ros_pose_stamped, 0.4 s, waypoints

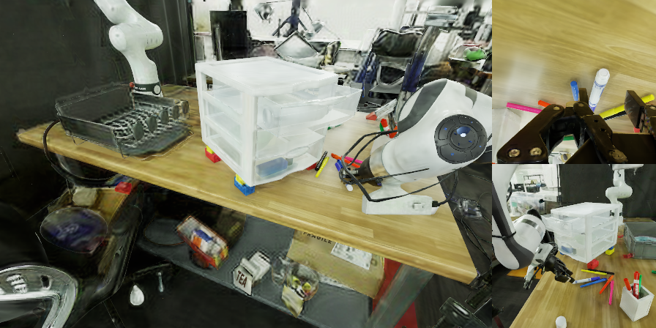R 521 3 44, 59 -31 -75, 47 88 1, 38. Camera 183 525 443, 75 -39 -54, -45 -89 1
pose: {position: {x: 0.5214, y: 0.0030, z: 0.0442}, orientation: {x: 0.229, y: 0.906, z: -0.084, w: 0.345}}
gripper: {position: 0.0382}

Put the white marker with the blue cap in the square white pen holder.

pose: {position: {x: 0.5387, y: -0.0076, z: 0.0174}, orientation: {x: 0.227, y: 0.908, z: -0.086, w: 0.341}}
